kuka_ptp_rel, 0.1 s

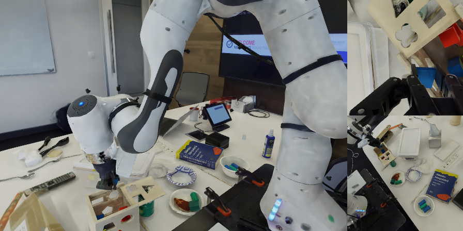R joints 33 30 8 -124 -49 143 41, 437 315 194, 24 -30 -92, -59 71 -38, 29. Camera -111 556 653, 69 -63 -34, -67 -75 3

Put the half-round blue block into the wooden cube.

PTP_REL {A1 0.32, A2 0.54, A3 -0.01, A4 0.56, A5 -0.19, A6 -0.56, A7 -0.22}
GRIP(0.0)
